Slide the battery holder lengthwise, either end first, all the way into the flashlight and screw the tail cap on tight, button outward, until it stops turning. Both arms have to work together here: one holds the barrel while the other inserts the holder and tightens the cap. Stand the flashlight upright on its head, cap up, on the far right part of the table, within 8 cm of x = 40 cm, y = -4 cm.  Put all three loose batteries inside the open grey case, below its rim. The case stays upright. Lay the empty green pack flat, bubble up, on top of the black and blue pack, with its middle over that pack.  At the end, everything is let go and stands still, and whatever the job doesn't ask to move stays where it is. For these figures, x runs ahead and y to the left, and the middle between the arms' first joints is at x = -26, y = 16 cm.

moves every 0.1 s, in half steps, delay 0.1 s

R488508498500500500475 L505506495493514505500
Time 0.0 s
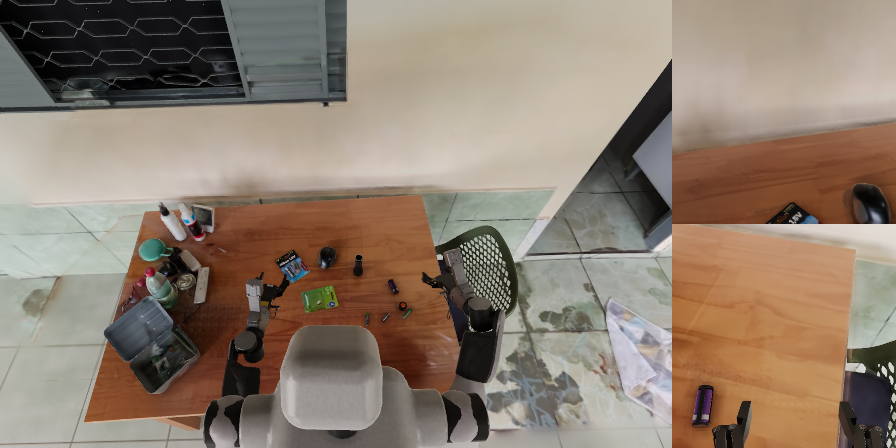C554 R574777400477559578596500528070e570768276 L439774396512526596599500487071e429764252

R477516494500498500475 L510512490488530510500
R467522492502496500484 L504508489487534516500
R469522491 L502510490487534516500
R467522490 L506510491485534514500
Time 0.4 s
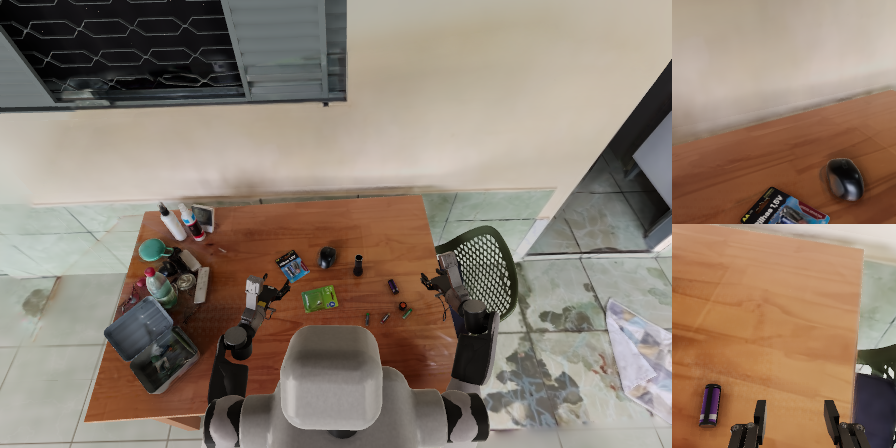C554 R570780399476558578596500529046e567769274 L442777394529535589594505467071e418762254

R467520492500496502500 L502512490485532514500
R467520492 L504510489487534514500
R469522491500498500500 L504512489485534516500
R469524491502498500500 L504514490485534516500
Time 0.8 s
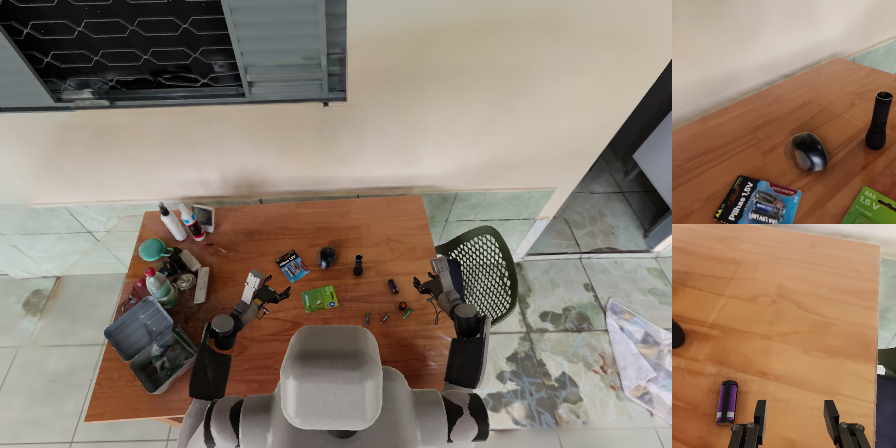C554 R564784397475558578595500531046e563769271 L444780391546547575583508444071e404757261

R467522490 L508512491485534514500
R469524491500496500500 L506514489485534514500
R467522492e503496482 L506512489485534514500
R469522493e505496481 L506514491487534514500
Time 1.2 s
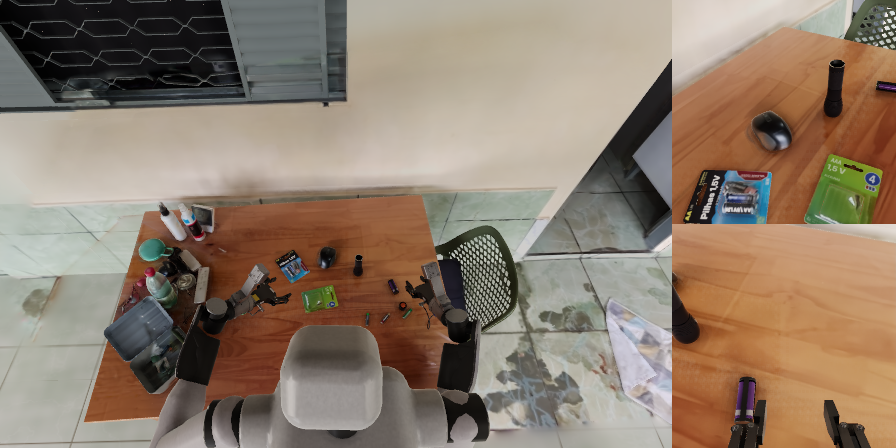C554 R558787396473556578595500533046e560769268 L446782388558560556565508425071e393750271

R469524489500496500500 L506512491487536514500
R471522491 L506512491487532514500
R475520492 L503508496490526512500
R479516492 L505506497492522509500
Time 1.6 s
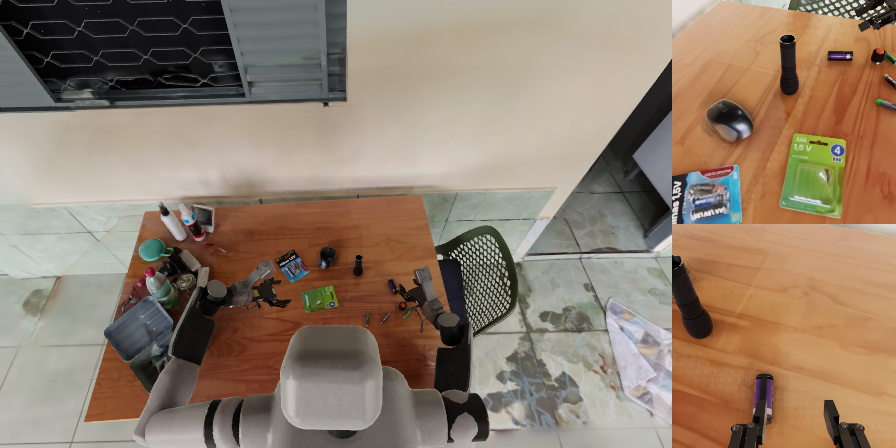C554 R552791395472556578594499534046e560769265 L448785385563569535545505411071e386744282

R489510496e516496491 L500504500495512505500
R490508496500498500500e522496492 L500504498495508505500e486478522
R491510494 L501506496495512505500e485474526
R487510496 L501506496495514507500
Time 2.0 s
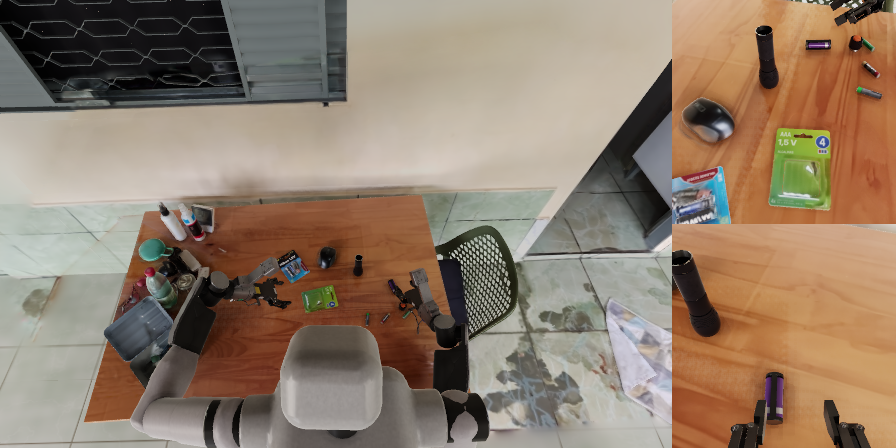C554 R550793394472556578594499535046e561768263 L449786384563573526535503407071e385741288

R486510498 L503506496495514505500
R487512496500498502500e512496492 L503506496495514505500
R492508497e517496493 L502504498495508503500e490476521
R501506496 Le488478512
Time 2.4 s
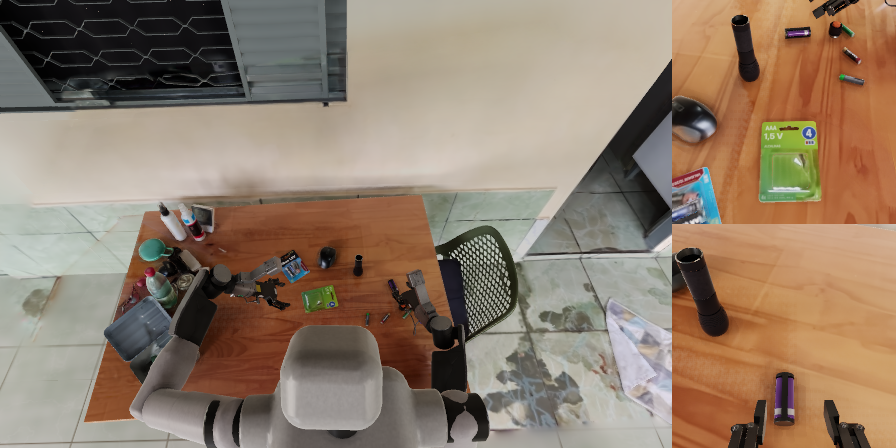C554 R547794394471556578594500535046e561768263 L449787383563576517527500404071e384738293

L496502499
L498502500
hold
hold
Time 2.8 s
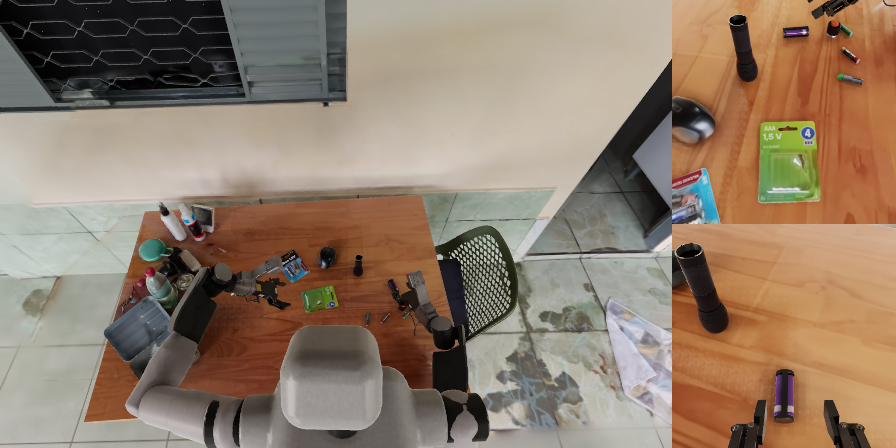C554 R547795393470556577593500536046e562768262 L449787384562577517526500403071e383736295

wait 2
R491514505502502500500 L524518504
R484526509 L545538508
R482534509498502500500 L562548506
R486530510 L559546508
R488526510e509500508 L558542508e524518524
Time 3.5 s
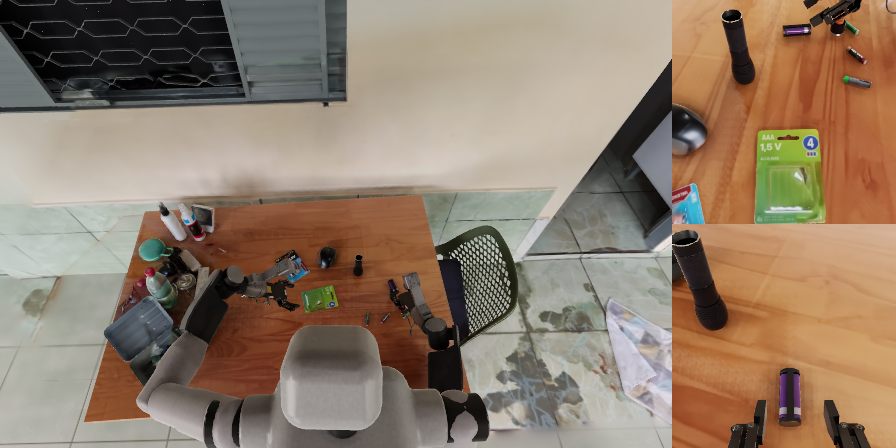C554 R545800395472556578594499534046e560768263 L457794385562577517526500403071e387740297

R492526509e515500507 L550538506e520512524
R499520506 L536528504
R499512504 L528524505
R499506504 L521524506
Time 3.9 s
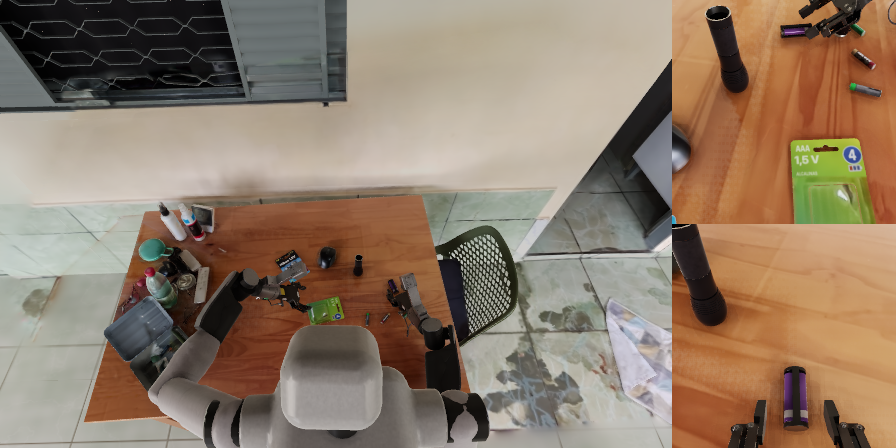C554 R544804396472556578594499534046e562768264 L466801387562576517526500403071e391743301

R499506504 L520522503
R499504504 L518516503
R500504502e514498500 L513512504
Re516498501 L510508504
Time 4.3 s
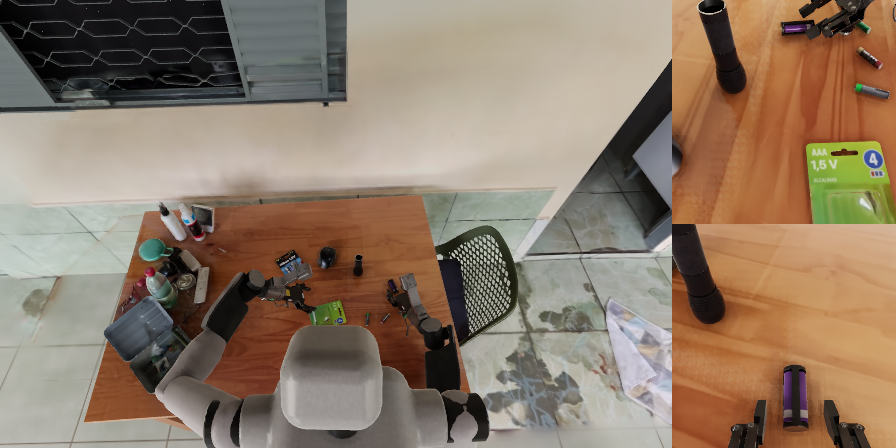C554 R544805397472556578594500534046e562768264 L469805387562577516526500403071e394745302

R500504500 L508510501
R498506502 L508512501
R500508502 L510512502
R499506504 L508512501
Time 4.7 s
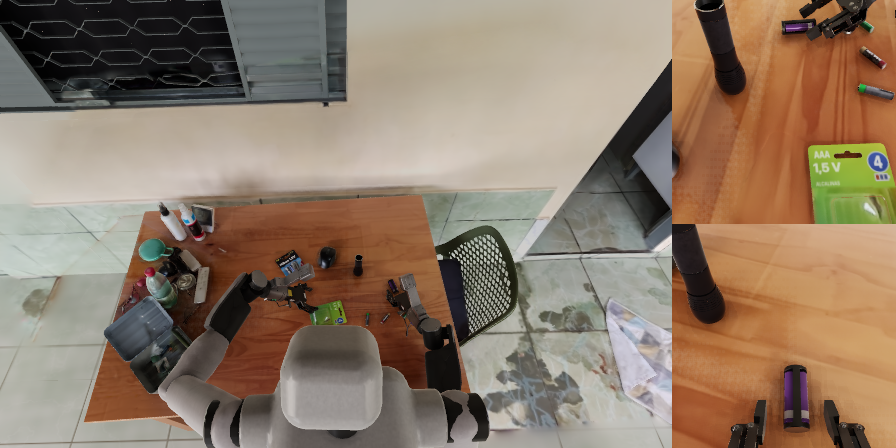C554 R544806397472556578594499534046e563768264 L471807388562577517526500403071e395746303

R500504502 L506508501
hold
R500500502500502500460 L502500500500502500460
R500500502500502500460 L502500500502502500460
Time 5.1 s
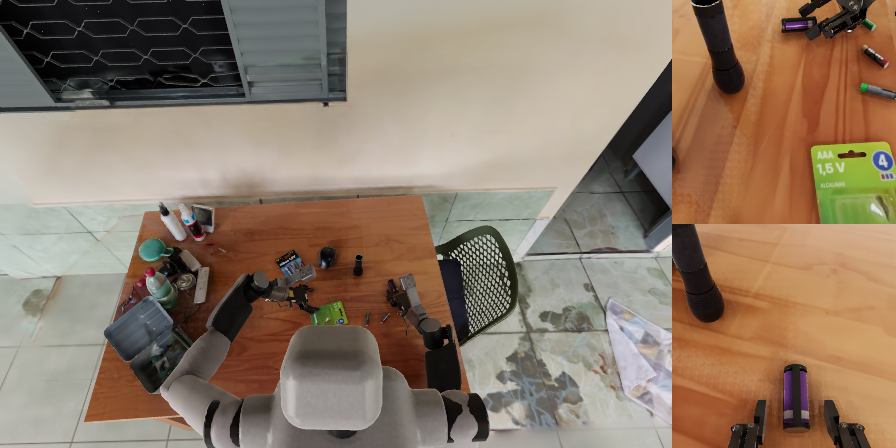C554 R544807397472556578594499534040e564768265 L472808388562576516526500403065e396747303

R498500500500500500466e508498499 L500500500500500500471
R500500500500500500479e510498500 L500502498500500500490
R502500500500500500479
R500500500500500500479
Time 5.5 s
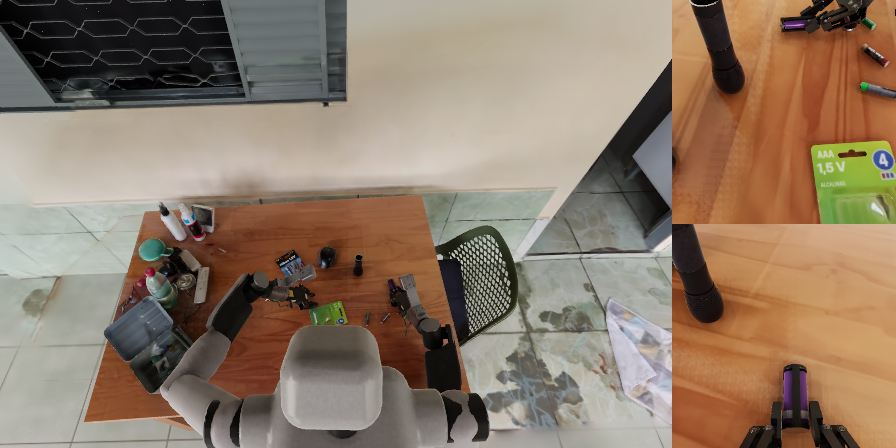C554 R544807397472556578594499534021e564768265 L471808388562577516526500403030e396747303

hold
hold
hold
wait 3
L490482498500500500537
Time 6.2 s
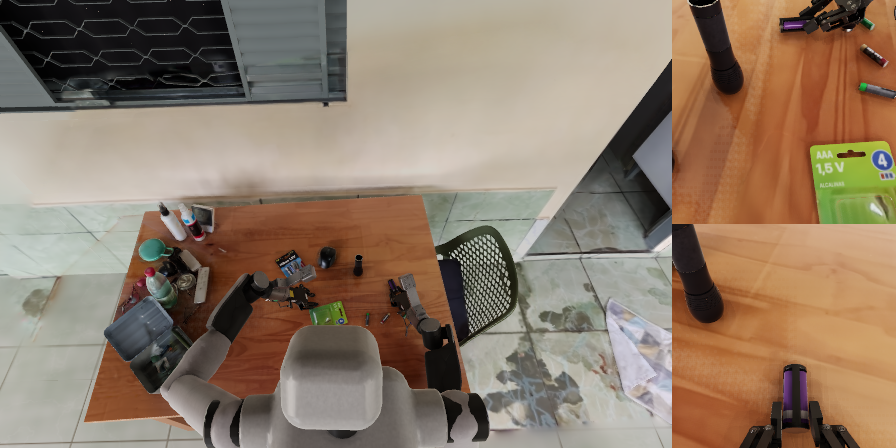C554 R544807397472556578594499534021e564768265 L472808388562576516525500403030e395747303

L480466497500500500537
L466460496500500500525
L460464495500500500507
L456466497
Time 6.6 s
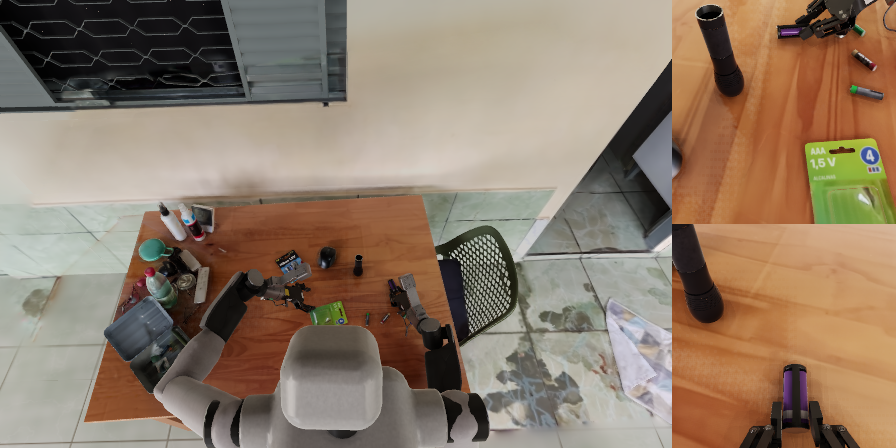C554 R544807397472556578594499534021e564768265 L468802387563576516525500403066e392744302

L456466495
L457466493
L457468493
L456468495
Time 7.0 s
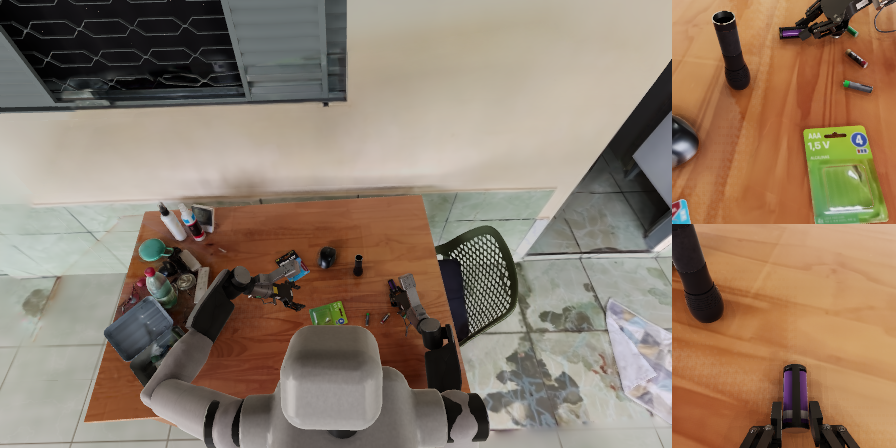C554 R544807397472556578594499534021e564768265 L459795385563576516525500403066e387740299

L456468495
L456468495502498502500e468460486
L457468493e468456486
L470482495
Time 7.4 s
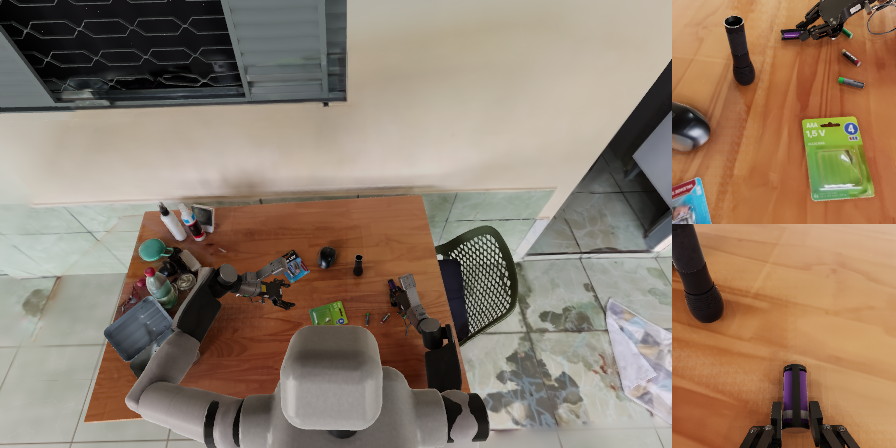C554 R544807397472556578594499534021e564768265 L451789384563576517525500403066e382734296

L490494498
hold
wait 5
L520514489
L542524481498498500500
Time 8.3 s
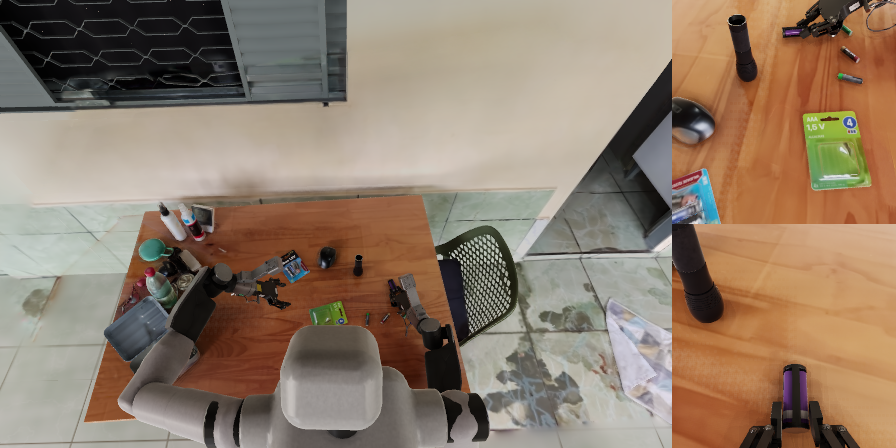C554 R544807397472556578594499534021e564768265 L449787384562577517526501403066e380732295

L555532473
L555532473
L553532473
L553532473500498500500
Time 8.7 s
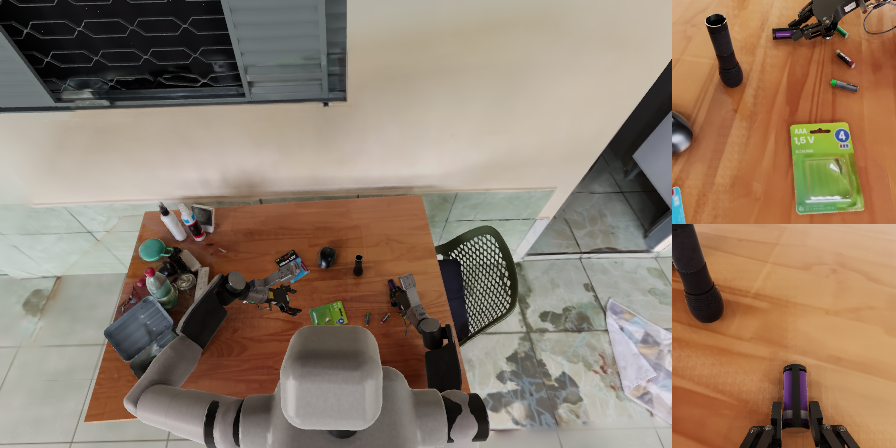C554 R544807397472556578594499534021e564768265 L459793379562577517527500404066e382735294

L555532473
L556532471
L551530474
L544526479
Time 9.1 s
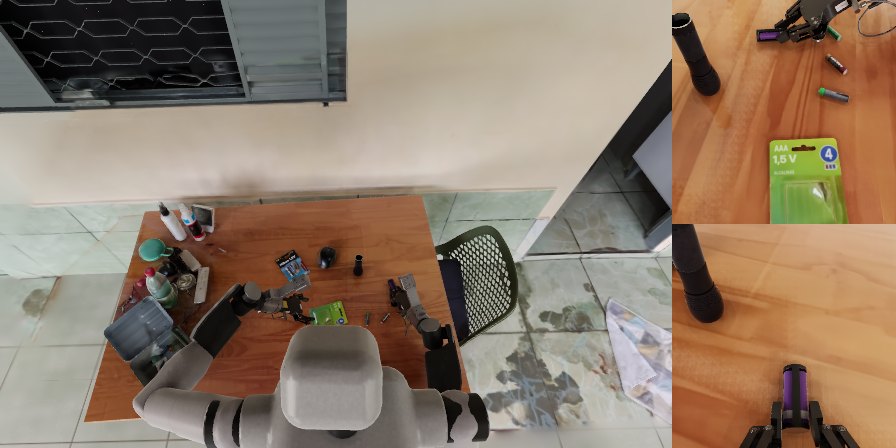C554 R544807397472556578594499534021e564768265 L470799374561577518528500404066e385740294

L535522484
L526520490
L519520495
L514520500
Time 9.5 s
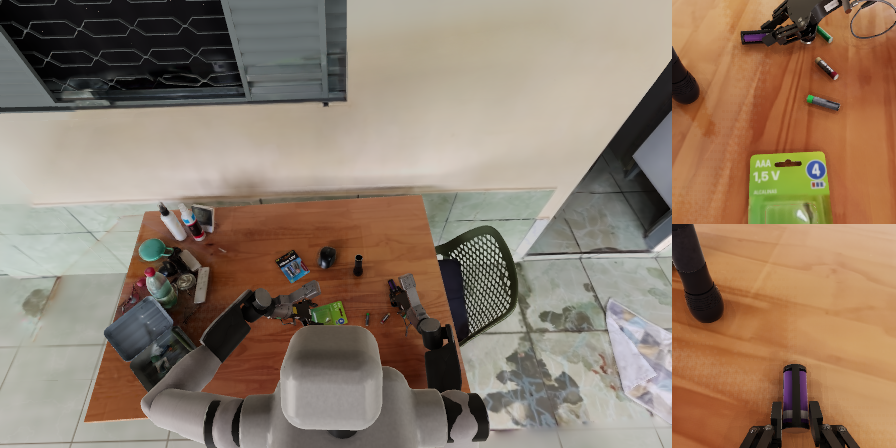C554 R544807397472556578594499534021e564768265 L476803371562577518527500404066e388743294

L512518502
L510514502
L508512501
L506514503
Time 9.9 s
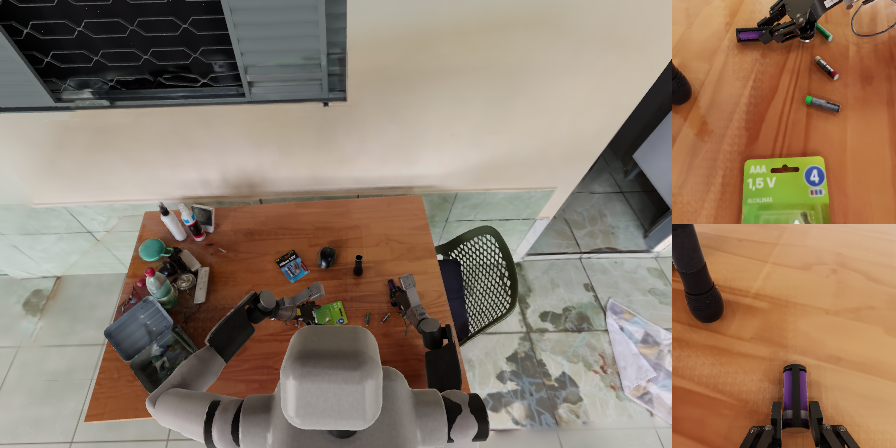C554 R544807397472556578594499534021e564768265 L479806371562577517527500404066e390745294

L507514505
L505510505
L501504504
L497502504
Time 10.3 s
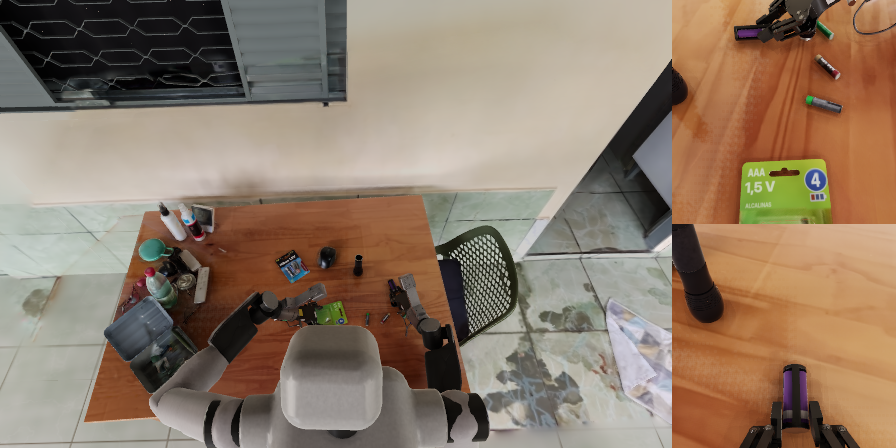C554 R544807397472556578594499534021e564768265 L480807371562577517527499404066e391746295

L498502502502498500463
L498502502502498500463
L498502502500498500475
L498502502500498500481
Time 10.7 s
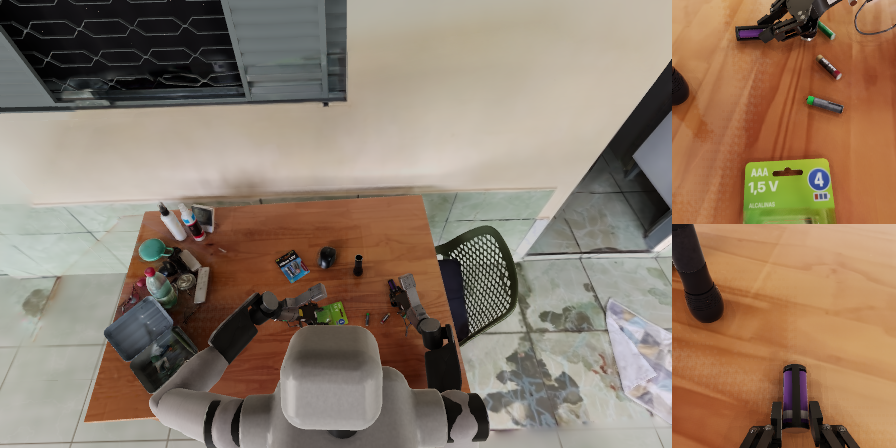C554 R543807397472556578594499534021e564768265 L480808372562577518528500404050e391746294

L498502502500500500481
L500502502500500500481
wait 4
R500486500 L492474511
R500470500 L484446522
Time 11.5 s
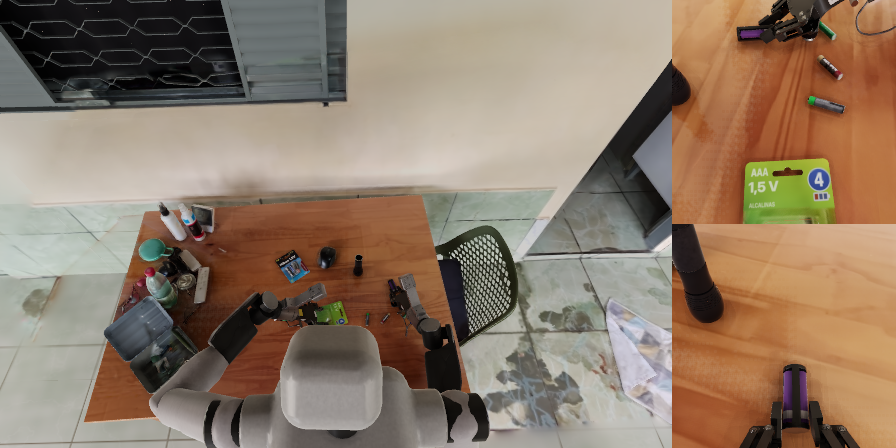C554 R544807397472556578594499534021e565768265 L480807372562577518528500404050e391746295

R500468502 L487442526
R502470502 L481454539
R502470502500496500490 L472466548
R502472502 L469470553
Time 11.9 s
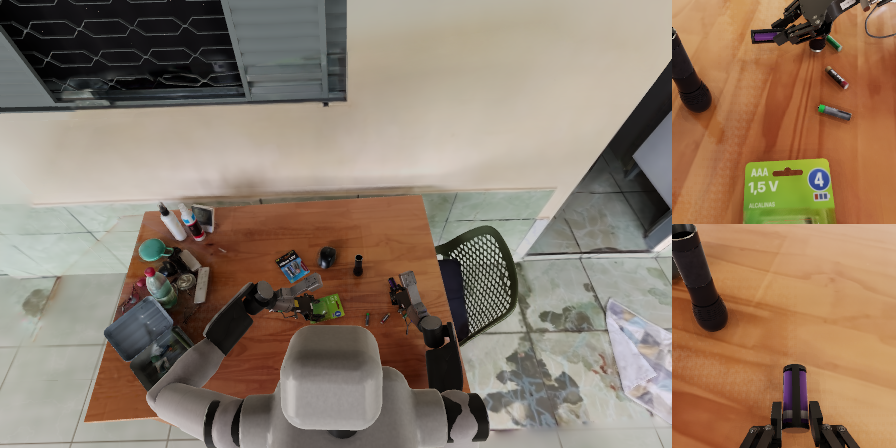C554 R543801397472556577594500534021e565768265 L476799377562577517528499404050e390744298

R504474503498496498490 L468480555
R500478502496492497490 L466488559
R499476504498492498490 L466494557
R501480504498492498490 L466496555
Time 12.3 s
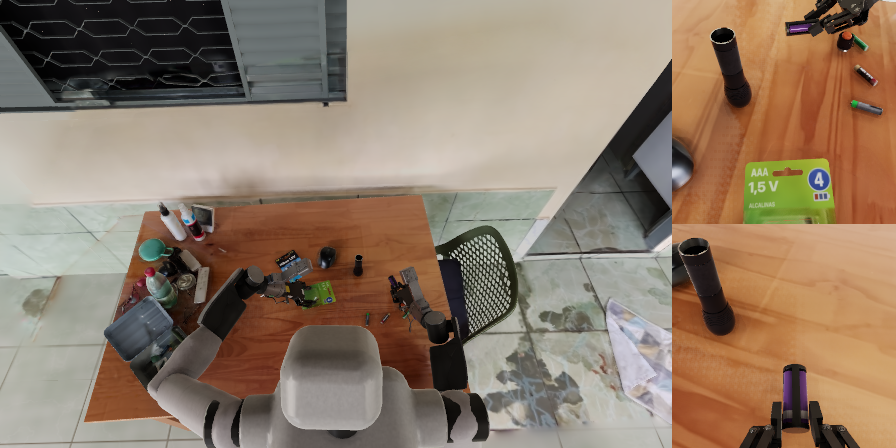C554 R543797397469558575592500538021e569767267 L469796388562577518528500404050e391741304

R500480502498490498490 L466496559
R501482504498490498490 L466494557
R501484504496490497490 L468494557
R502486502496488497490 L465494561
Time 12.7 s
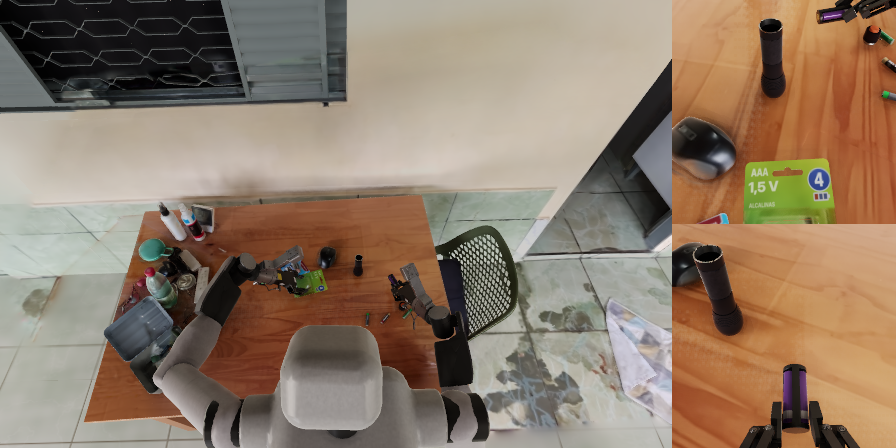C554 R543794397465561571589499545021e574766270 L461796399562577518528500404050e393739311

R502488502496490497490 L468494555
R502490502494490497490 L468496557
R500486502494486497490 L466502559
R503488505497490495490 L474502546e516474539
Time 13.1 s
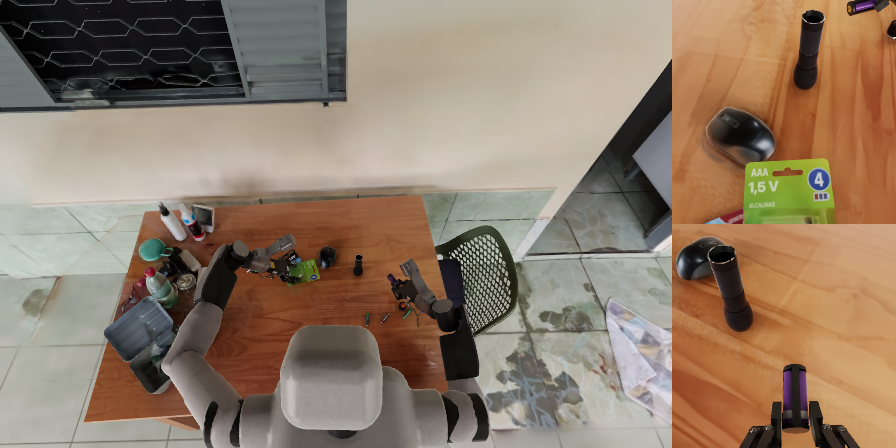C554 R543792396460564566585500552021e579765274 L454796411562577518528500404050e397737318

R503488505497490495490 L482512531e511478528
R500488500494486497490 L483528526
R504490503498492498490 L491528515
R505494505 L501522504
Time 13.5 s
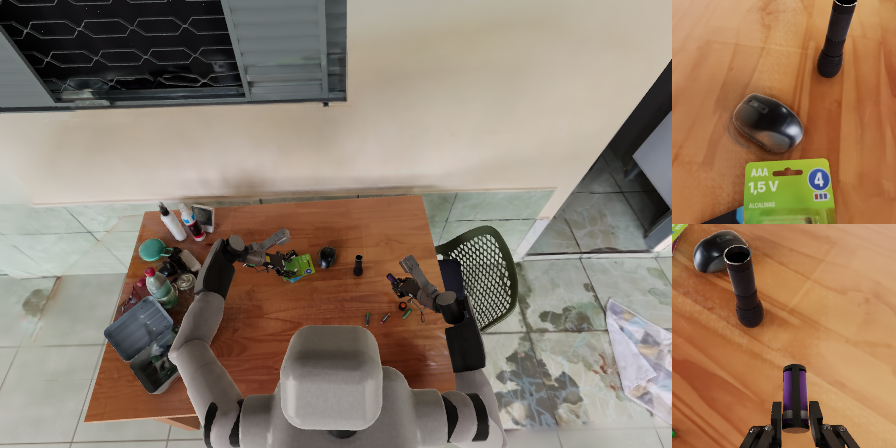C554 R543790396456567560581500559021e584762279 L450800417562577518528500404050e401734324

L504510501500500500514
L502502500500500500511
L502498500500500498508
L504498501
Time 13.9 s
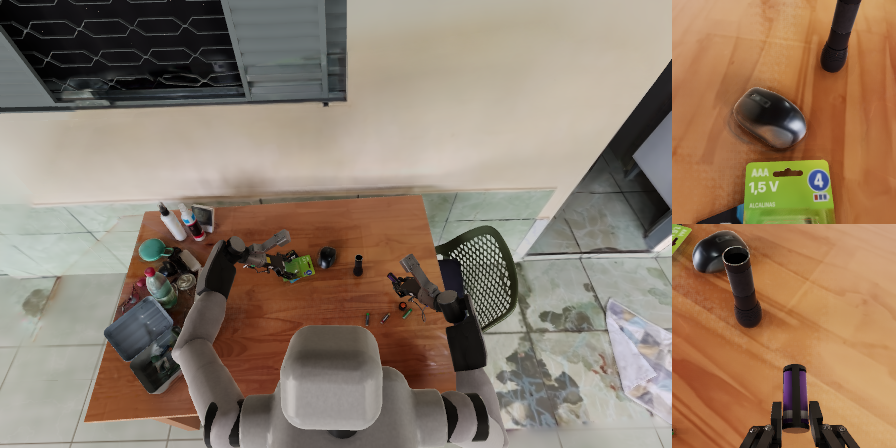C554 R543790397456567560581499559021e585762279 L450803417561577518529500404059e402735325

L504498501
L504496501
L502478500
L500464500
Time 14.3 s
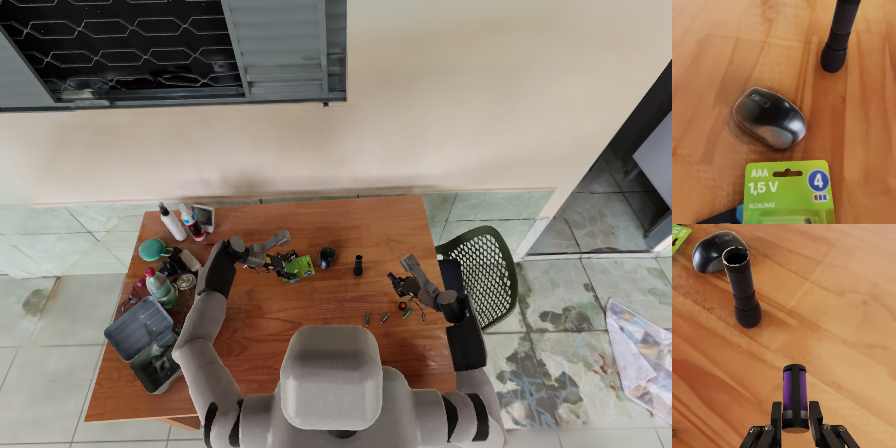C554 R543789397456567560581499559021e585762279 L450802417562577518529499404060e402734325

L496462501e478476498
L496468501e480476501
L492480499
L498482500
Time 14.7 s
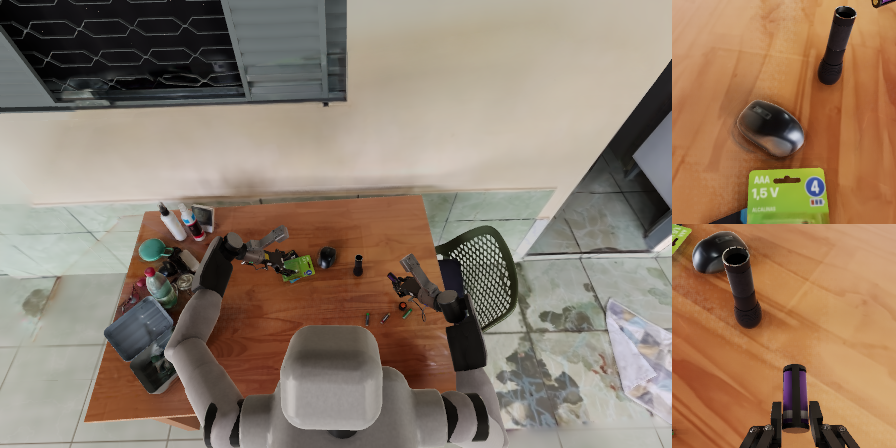C554 R543789397456567560581499559021e585762279 L450796417562576518529500404060e399731325

L500484498
L498486498
L498486498
L498484500e487480502
